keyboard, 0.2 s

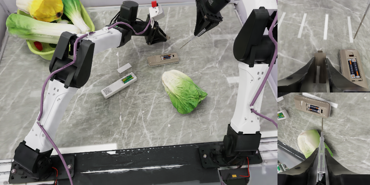R 219 559 573, -46 89 4, 87 44 24, 14. L 109 646 632, 96 22 16, 16 1 -99, 22. Camera 715, 0 87 49, 100 0 0

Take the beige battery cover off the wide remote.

R> a3 r3 k8 e18 l3 x14 L> a1 f8 j2 x5
